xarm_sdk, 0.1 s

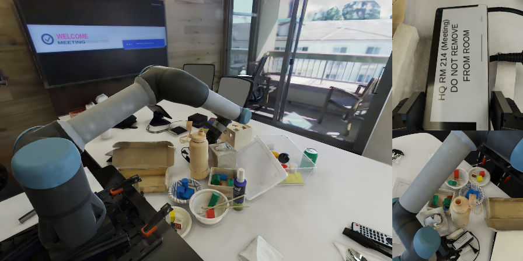R 659 171 49, -66 17 -73, 1 97 22, 46. Camera -10 -479 645, 62 64 -44, 71 -70 -2
arm.set_servo_cartesian([659.1, 170.6, 49.4, 163.2, -40.0, -169.6])
arm.set_gripper_position(456)

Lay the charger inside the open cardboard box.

arm.set_servo_cartesian([663.7, 169.4, 53.6, 163.1, -40.0, -169.7])
arm.set_gripper_position(318)
